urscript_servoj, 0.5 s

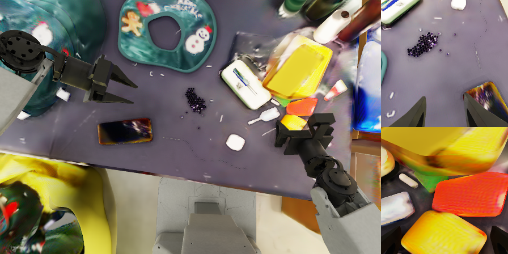R joints 30 -24 11 118 -27 -31 -20, 400 -226 16, 76 3 -65, 5 -100 0, 88. L joints 10 55 -27 -98 14 1 77, 451 226 123, -16 -75 -64, -98 21 0, 40. Camera 313 63 583, 12 3 -99, 2 -100 -3
servoj([0.5252, -0.4216, 0.1970, 2.0613, -0.4751, -0.5418, -0.3553]) # right
rq_move(5) # right
servoj([0.1749, 0.9598, -0.4685, -1.7139, 0.2433, 0.0226, 1.3416]) # left
rq_move(143) # left

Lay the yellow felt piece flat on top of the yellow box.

servoj([0.5234, -0.4142, 0.1983, 2.0590, -0.4691, -0.5426, -0.3582]) # right
rq_move(57) # right
